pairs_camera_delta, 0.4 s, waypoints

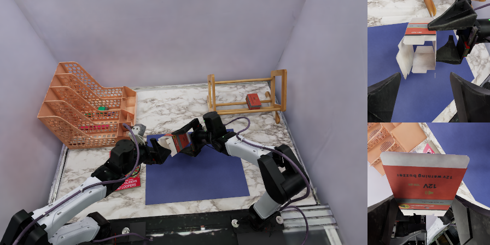R -19 81 907, -77 5 63, 32 89 32, 83. L -93 111 848, 59 -41 69, 75 -2 -66, 79. Camera 934, -2 -56 -83

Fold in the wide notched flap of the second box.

R: position x=+0 y=+0 z=+0 rotation rx=-0.1 ry=+0.1 rz=+0.0 grip=-13 | L: position x=+0 y=+1 z=+4 rotation rx=-0.5 ry=-0.2 rz=+0.1 grip=+1
